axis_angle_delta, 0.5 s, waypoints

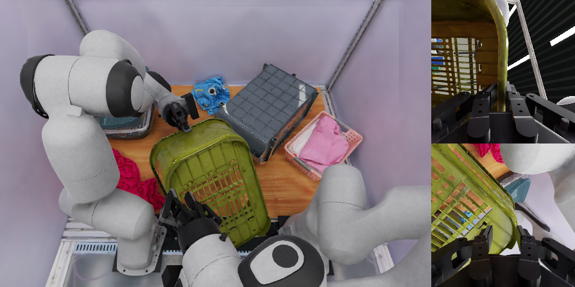R -5 94 446, 76 42 -50, -4 80 60, 34. L 219 106 377, -79 -42 45, 40 21 89, 11. Camera -161 10 953, 50 2 -86, 1 -100 -1

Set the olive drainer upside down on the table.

right position: 4.3 2.9 -5.0; rotation: -0.42 0.90 -0.04 4.7; gripper: 3.4
left position: 2.5 1.8 -6.0; rotation: 0.60 -0.79 -0.13 3.5; gripper: 0.0
